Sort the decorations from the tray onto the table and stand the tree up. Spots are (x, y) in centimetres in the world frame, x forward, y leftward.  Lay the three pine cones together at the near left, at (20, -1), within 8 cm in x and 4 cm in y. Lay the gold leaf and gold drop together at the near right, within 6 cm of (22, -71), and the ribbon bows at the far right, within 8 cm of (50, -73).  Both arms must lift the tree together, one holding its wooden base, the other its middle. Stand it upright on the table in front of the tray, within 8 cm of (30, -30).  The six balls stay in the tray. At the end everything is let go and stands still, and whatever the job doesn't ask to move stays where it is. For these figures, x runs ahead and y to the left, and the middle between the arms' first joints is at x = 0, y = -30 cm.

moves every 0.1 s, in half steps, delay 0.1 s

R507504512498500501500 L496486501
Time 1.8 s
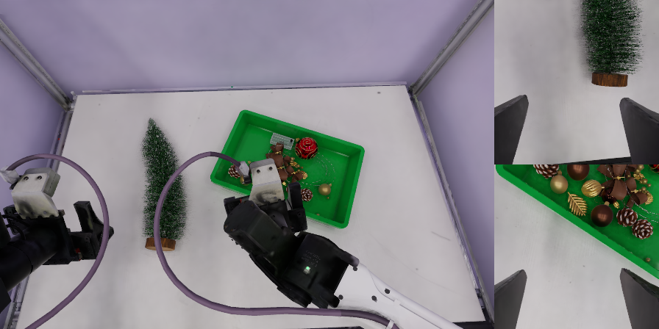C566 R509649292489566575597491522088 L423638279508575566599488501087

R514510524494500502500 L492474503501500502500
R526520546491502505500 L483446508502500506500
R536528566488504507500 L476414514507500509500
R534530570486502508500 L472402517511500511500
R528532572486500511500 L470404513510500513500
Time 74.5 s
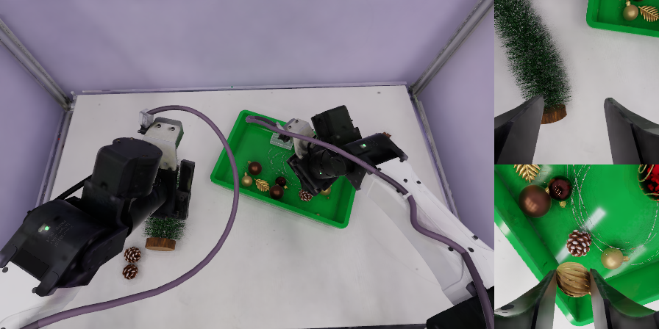C566 R538662313471591530574501567030 L465629297514576564598500478058

R569468468506536501490 L573538529503502500500
R557466478507530502490 L560534524
R558466477508532501490 L559532527503500500500
R560468476510532503490 L561522529506500498500
R571476464507536502490 L574524533507502499500
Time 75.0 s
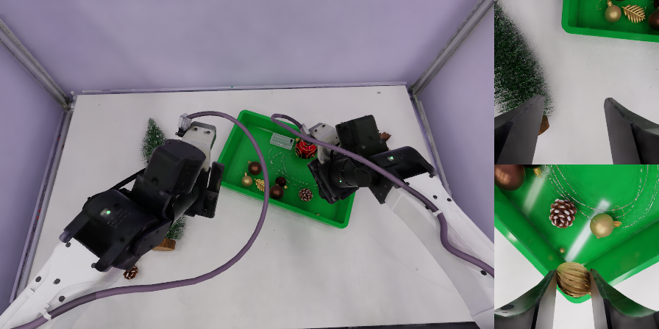C566 R548662307477592533584502554030 L477638300516578561597500474058

R557472475508530501490 L563516529506502498500
R558472477511530501490 L566512532508502497500
R560476473511528501490 L567508534509500495500
R574484462508532501490 L582510537509502495500
R559478474508526501490 L569508530509502495500
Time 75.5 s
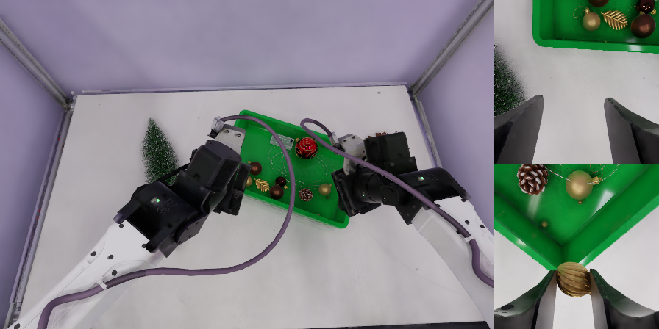C566 R560663300483592535592502540030 L489645303518579559595501470058

R557478478510526500490 L568514528508502497500
R557484473510528500490 L566512529508502497500
R572492459507532499490 L581514535508502497500
R558486470510526500490 L568512528508502497500
R559482474510526500490 L568518525506502498500
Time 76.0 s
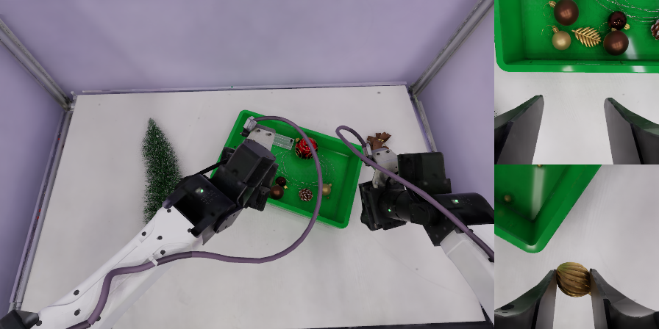C566 R573664292489592538597501524030 L502651307522579558594500465058

R559488471510526500490 L568516525506502498500
R572494462507532499490 L583516534508504497500
R553490471507524499490 L565514525506502498500
R551494475509522498490 L564522516504502499489
R556504474507524499490 L565522515503502498489
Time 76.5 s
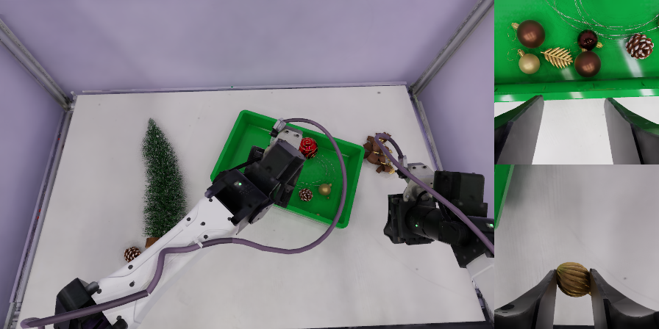C566 R585665285497591540600501507030 L514658310524579556592500461057

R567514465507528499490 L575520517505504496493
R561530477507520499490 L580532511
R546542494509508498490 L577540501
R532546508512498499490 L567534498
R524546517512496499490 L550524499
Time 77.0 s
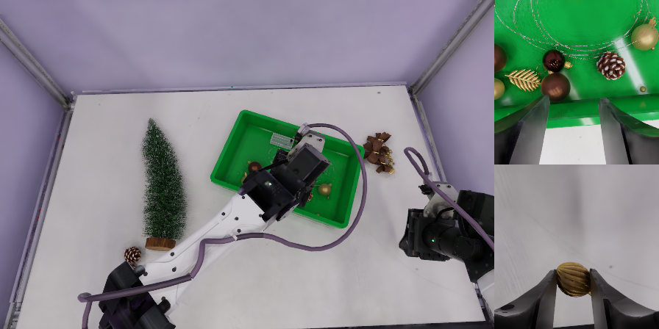C566 R596673278503592539600500492030 L528665312528579555590499457048

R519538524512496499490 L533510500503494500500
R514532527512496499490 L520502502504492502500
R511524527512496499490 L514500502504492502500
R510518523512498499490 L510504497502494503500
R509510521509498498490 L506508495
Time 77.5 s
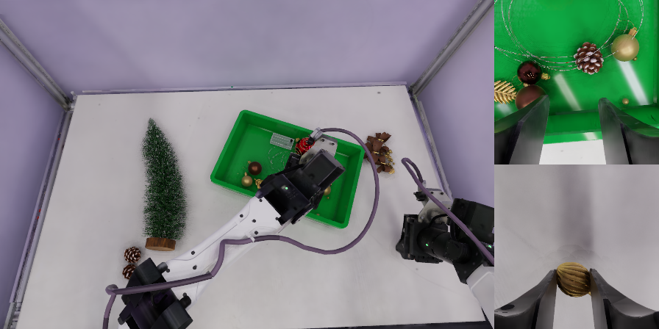C566 R599683278502592540600500493030 L534668312528578556590498457048

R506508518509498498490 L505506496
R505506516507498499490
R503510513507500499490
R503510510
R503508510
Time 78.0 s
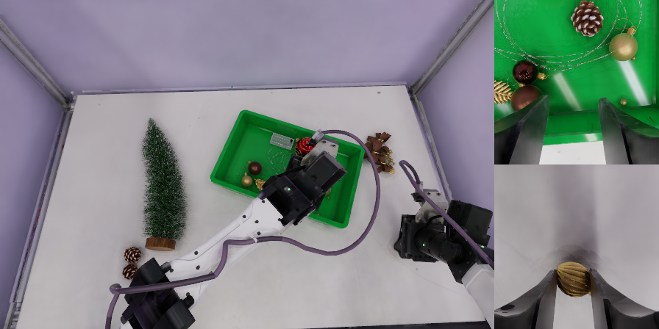C566 R600687280503591541600500494030 L535669312528578556591498458048

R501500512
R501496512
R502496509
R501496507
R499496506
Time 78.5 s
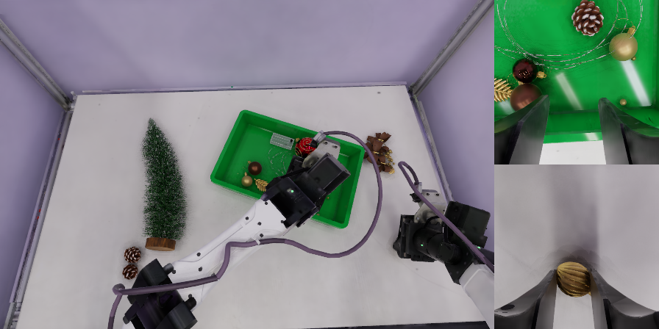C566 R600688280503590542600499494030 L535669311526578557591500459048

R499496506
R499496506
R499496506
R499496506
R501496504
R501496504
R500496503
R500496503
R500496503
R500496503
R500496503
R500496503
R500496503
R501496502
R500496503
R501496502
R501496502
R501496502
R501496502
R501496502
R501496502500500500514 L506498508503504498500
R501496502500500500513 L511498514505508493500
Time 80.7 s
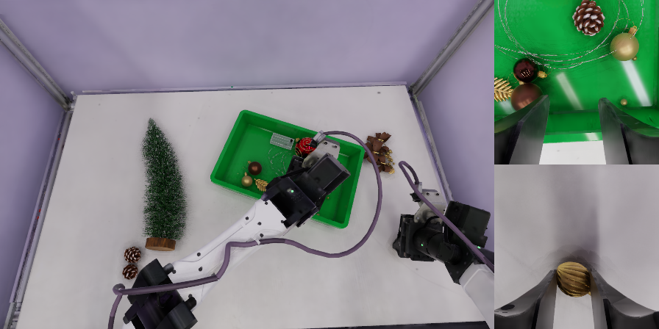C566 R600688281502590543600500494030 L535669312526578557591500459048

R500482500500500500512 L526498530510516487500
R500468497 L541498542516526482500
R499438493 L541502549518530481500
R499410493 L538510552518530484500
R499408496 L532514544514526486500
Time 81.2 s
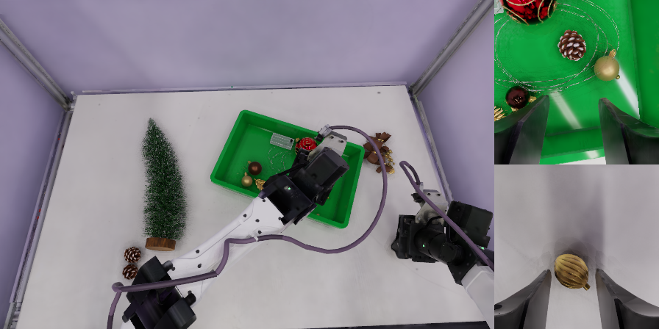C566 R600684280502590543600500494041 L541666317538571560587495451048

R487410490 L529516531513522490500
R474418483494498502500 L526512520509520493500
R468428482492498503500 L520510512508516494500
R459434489494484502500 L513510507505512496500
R451446496497472502500 L506510508503508498500
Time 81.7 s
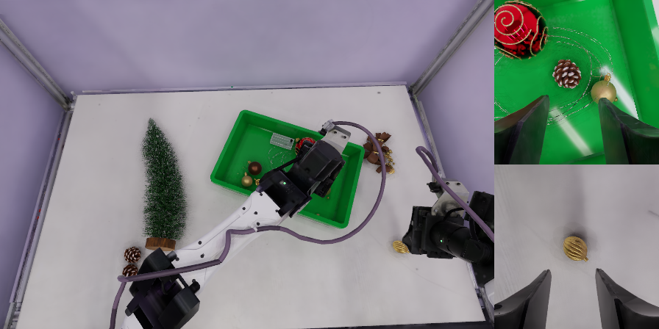C566 R598668281502589546600500495041 L545667322548564560581493442048

R444460500497462502500 L502512506502506499500
R444466506498458504500 L501514504
R452472507500462503500 L500514503
R459476509501466502500 L500514503
R465484507500470503500 L500514503
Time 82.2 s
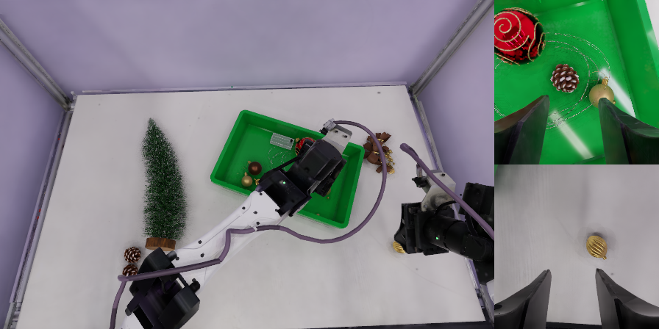C566 R590662282492589545599502514041 L545666322549563560581493441048

R468488508500474503500 L498516501
R471488508500476503500 L498516501
R472486509501478502500 L498516501
R478486507500482500500 L498516501
R478486507500482500507 L497516502
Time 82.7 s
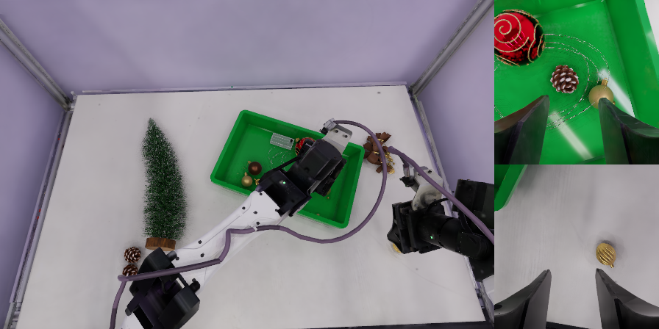C566 R585662283485588545597503526041 L546666323549563560581493441048

R478488507500482500507 L497516502
R479488506500484500505 L497516502
R484488505498488501500 L497516502
R488488504498490501500 L497516502
R491490505498492501500 L497518500
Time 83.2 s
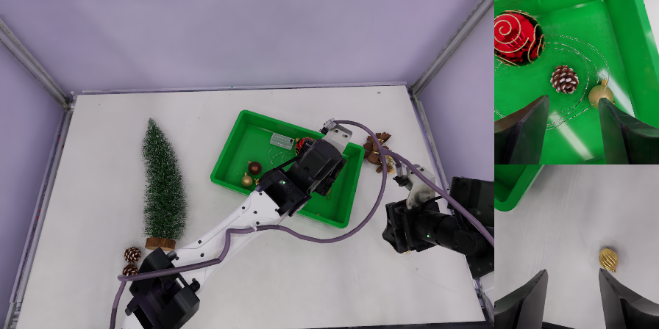C566 R583661284482588544595503532048 L546666323550563560580493441048

R491492502500494500500 L497518500
R491492502 L499518498
R493492501 L499516498
R491492502 L499516498
R491490502 L499516498
R491490502 L499516498
R493490501 L499516498
R493490501 L499516498
R493492501 L499516498
R493490501 L499516498
R493490501 L499516498
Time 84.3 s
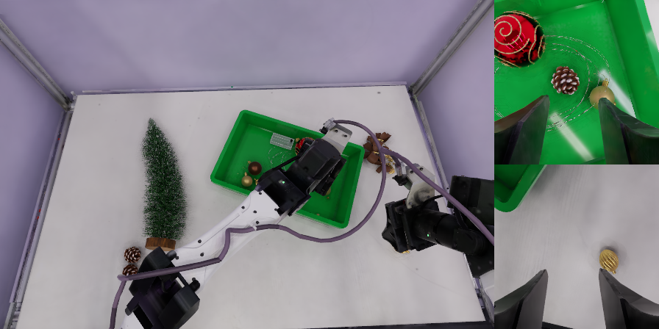C566 R583661284482588544595503533048 L546666323550563560580493440048

R493492501 L497514500
R493490501 L497506500
R493490501
R493492501
R493492501
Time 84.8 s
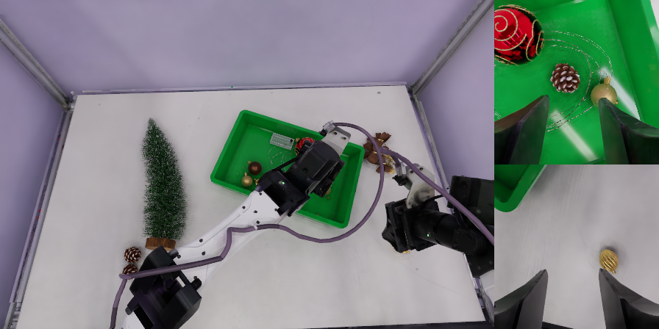C566 R583661284482588544595503533048 L545668323550564559580493440048

R493492501
R493490501
R493490501 L498496501
R493492501 L500494500
R494490502 L500494500
R494490502 L500494500
R494490502 L500494500
R496492501 L502504509502502499489
R496490501 L504514515502506499489
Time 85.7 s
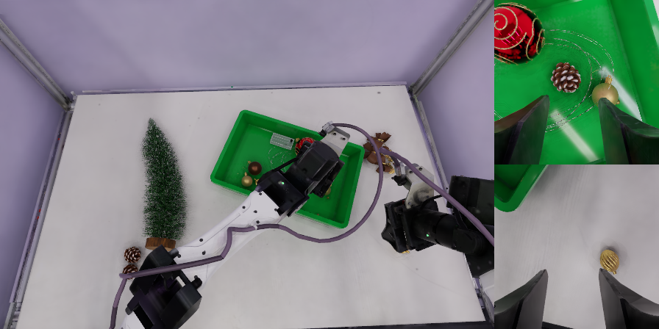C566 R582661284482588544594503533048 L545669323550564559580493440046

R496492501 L507530525502508499500
R496494501 L509546531503510500507
R496494501 L509534524503508500507
R498494501 L515520519503508498506
R498494501 L521498517505506493500
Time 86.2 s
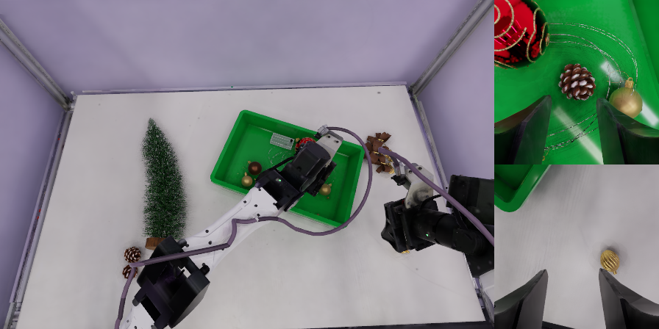C566 R582661284481588544594503534048 L544680326550567556578494437044

R498494501 L524484517508504491500
R498494501 L520492515507502492500
R498494501 L516498513506502495500
R498494501 L514500512506502495500
R498496501 L512502509505500496500
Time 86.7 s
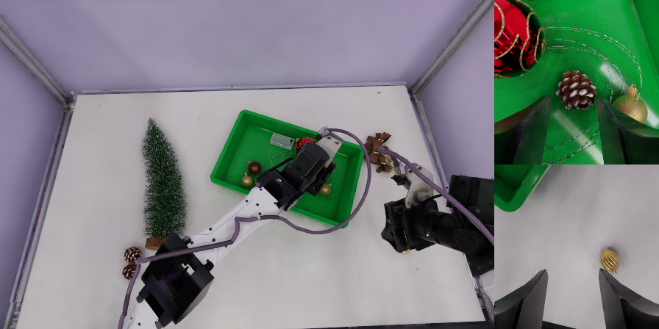C566 R582660284481588544594503534048 L546682327552565555576494436045

L512502509
L509506508
L508512507
L507512505
L507506505
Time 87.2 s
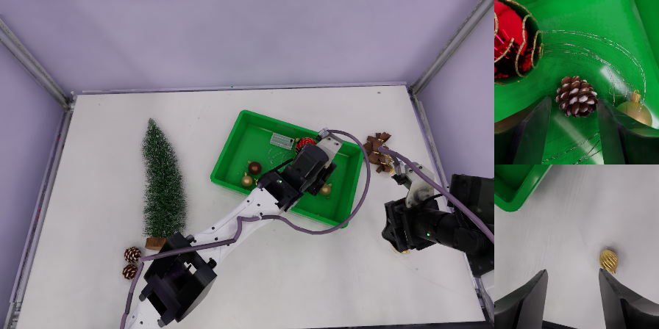C566 R582660284481588544594503534048 L546684328553564556576494435045

L505500503
L505500503
L504500502
L504500502
L504500502
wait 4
L504500502
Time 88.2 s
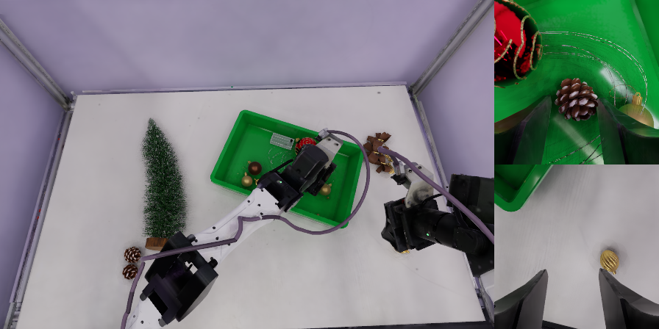C566 R582660284481588543594503534048 L547684328553563556576494435045

L504498502
hold
hold
hold
L501498502500500500460
L500498500500500500460
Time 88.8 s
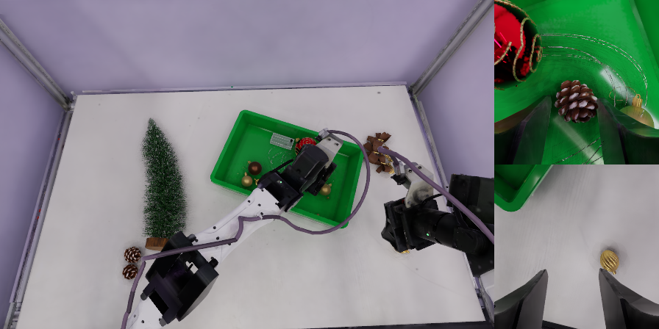C566 R582660284481588543594503534048 L547685329553563557576494435038

L500498497500500500469
L499498498500500500475
L499498498500500500475
L499498498500500500475
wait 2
L499480498500500497490
L500462500503500495490
L502432499508500491490
L503404500513500487490
L501386502513500484490
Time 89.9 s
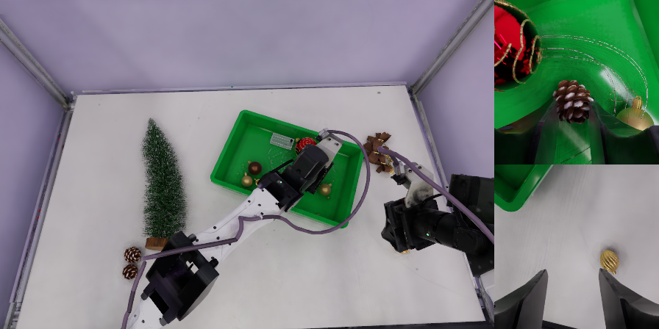C566 R582660284481588543594503534048 L547685329553563557576494435026

L501358502518500481490
L500338503521500478490
L499342498521500478490
L478358485516498482490
L455380469510496487490
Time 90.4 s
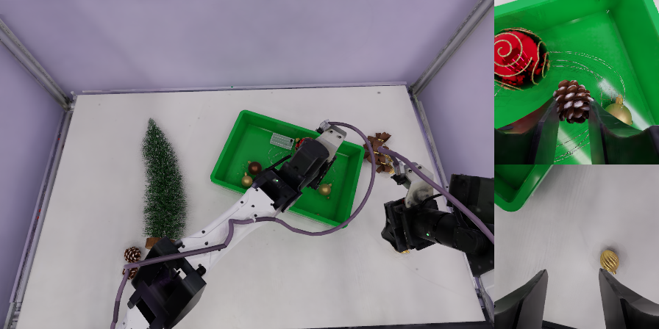C566 R582660284481588543594503534048 L547670329557556561576493435026

L441402460504494492490
L432414459502492493490
L426426461501488494490
L418444457499486496490
L438452470499488496490
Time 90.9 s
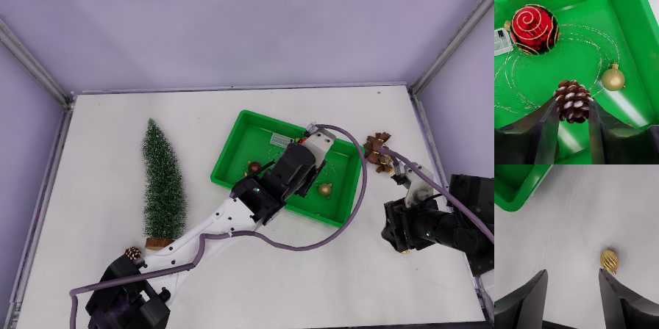C566 R582660284481588543594503534048 L536662320556557560577493436026

R492500503500496500500 L435454469499488496490
R486500508500492500500 L433456466499486496490
R480500510500490500500 L416464454496486498490
R485500510500492500500 L433458466500486497490
R474500515503486500500 L434456468500486497490
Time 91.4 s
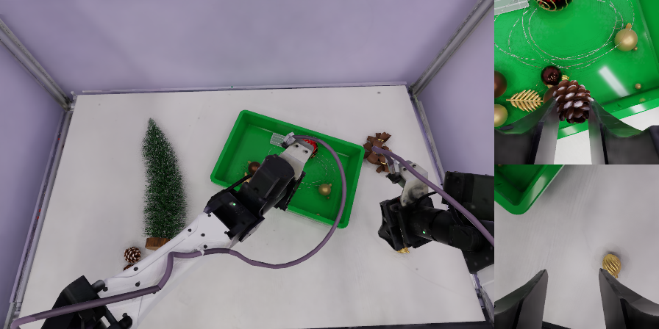C566 R580660285479588542593503538048 L523661311551561560580492440026

R462500522503480500500 L430464463497486500490
R448500531504474502500 L415478450494486502490
R459500529506478501500 L428478460494486502490
R459498532506478501500 L424480458494486502490
R456498537507476499500 L424484455492486503490
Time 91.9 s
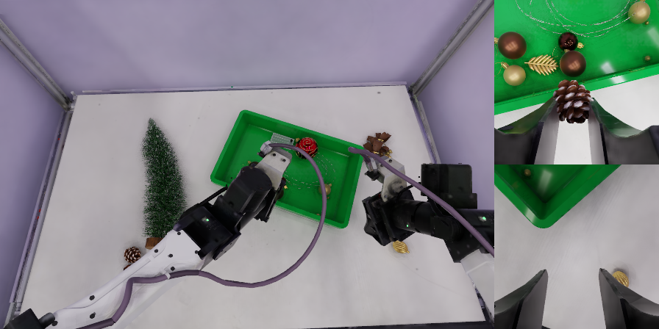C566 R572661288474589538587505550048 L512657305548563562583492444026

R445496543508472501500 L409496442489484506490
R456498535508478501500 L424492455491486505490
R458498533508478501500 L423492454492486503490
R456496537508476501500 L422496452492486503490
R443496545508470501500 L408506438489486506490
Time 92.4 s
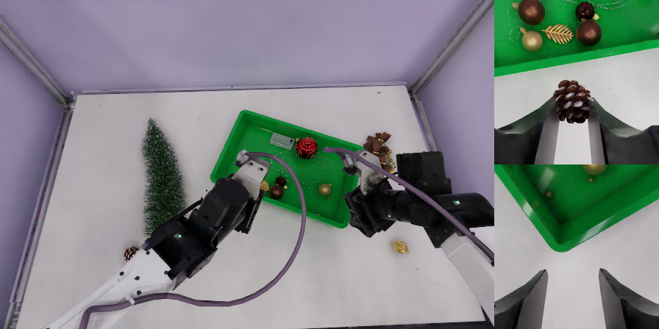C566 R563661293468588534578504562048 L501657297543566562585492449026

R454498536507476502500 L425500450491488505490
R455498533507476502500 L426498451492488503490
R453498534507474502500 L425504450495488504490
R443496540508470501500 L411514438492486506490
R452500530507474502500 L425510450494488505490
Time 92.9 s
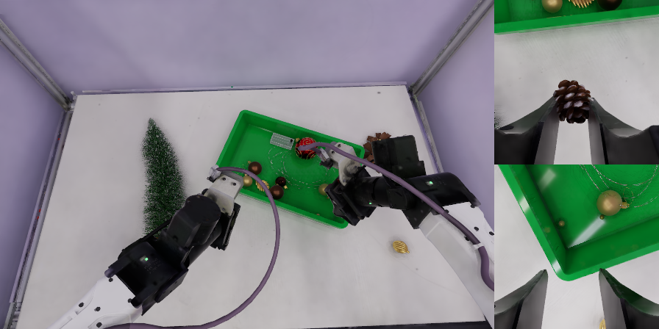C566 R553661300462587530567503575048 L488657289539568561588492453026

R455502527504474502500 L426506451494488502490
R452500530505474503500 L424510448494488502490
R443498537507470502500 L411520435491488505490
R453502521504476502500 L431516445492490503490
R455504520501474502500 L434516445492492503490
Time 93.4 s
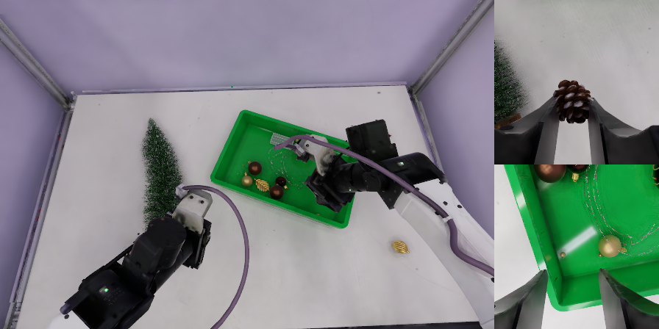C566 R543661307456586526553501585048 L475657280535569563591492458026

R455502520501474502500 L431522442491492505490
R445502528501470502500 L416530432489490506490
R456506515500474500500 L431522442489492506490
R455512510498474501491 L436522441491496505490
R455514507498474501491 L433528438488496507490
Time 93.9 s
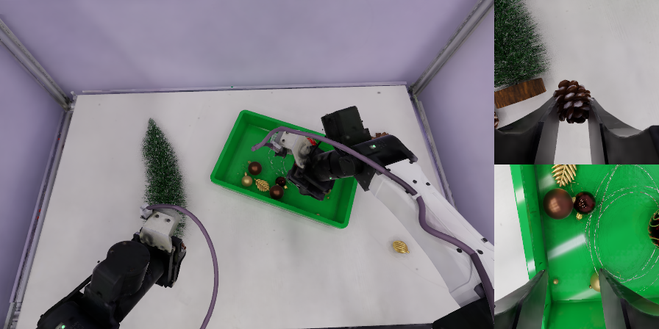C566 R533662312452585520538499592047 L463657273531568566593492465026

R446516515500472500493 L420538428485496507490
R456516509500476500500 L438530437487498506490
R456522502497484500500 L439530436487500506490
R459526499497492500500 L440536430485502507490
R450530504 L427542423485500507490
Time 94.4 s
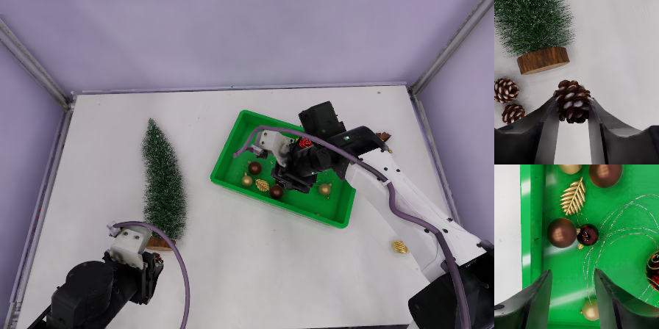C566 R524665315450586514525499597039 L451658265527569567595492470026

R458526505 L442534433487500506490
R466522509 L448538431484504505490
R477516513501506502500 L450544430482506504490
R480514516502506503500 L438554424480504503490
R484510515504506502500 L459546435484506502490
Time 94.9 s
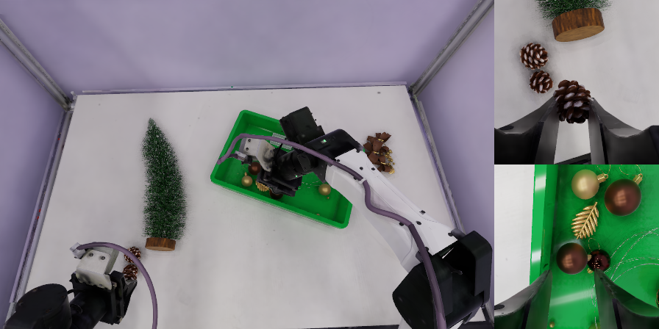C566 R517670314450586510522501598039 L436660257520570569597494478026

R490508510503506500500 L482564445484516500490
R495502509503506500500 L499584457488522497490
R499502508502506499500 L492592463489518496490
R502502509 L495582474492514496490
R502502509 L509566488496518495490
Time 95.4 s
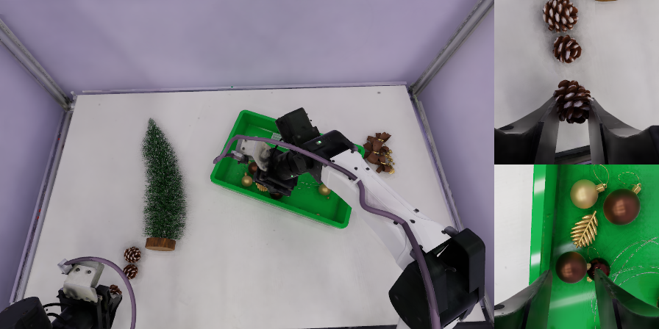C566 R515670315449585511522501598039 L427672250516574565598495482026

R503504508 L515556496501518494490
R503504508 L514546502503514495490
R503504508 L510536503505510496490
R502504506 L508528504503508498490
R502504506 L510524503502506496490
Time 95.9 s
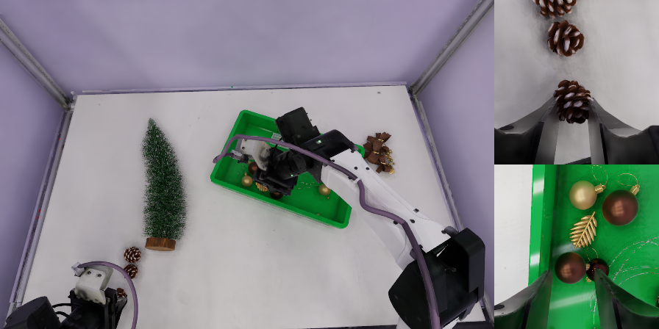C566 R515670315449585511522500598039 L427681249520575563597494477026

R504504505 L508524501502506496490
R504504505 L512526499501506494490
R504504505 L510528497499504493490
R505504506 L512528496499504493490
R505504506 L512522496498504494490
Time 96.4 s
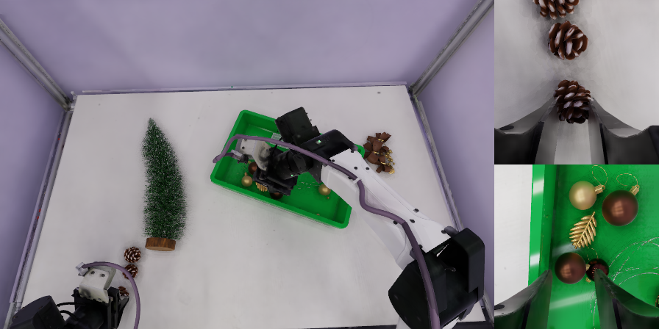C566 R515670315449585511522500597039 L426684250519574564597495476026

R504504505 L512514496499506496490
R504504505 L512510496499506496490
R504504505 L511510494498504494490
R504504505 L512510493498504494490
R504504505 L515510493498504494490
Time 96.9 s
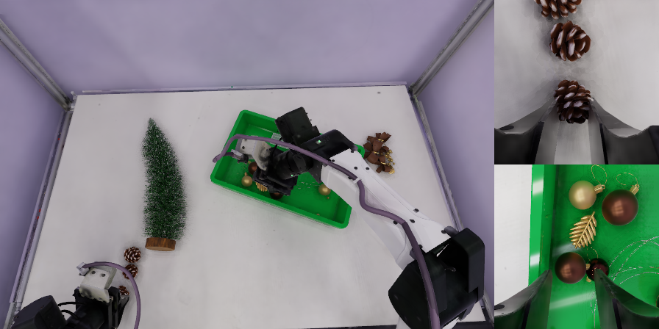C566 R515670315449585511523501597039 L426685250519574564597495476026

R504504505 L515510493498504494490
R502504503 L514510492498504494490
R501504502 L512510493498504494490
R502504499 L512510493498504494490
R502504499 L512510493498504494490
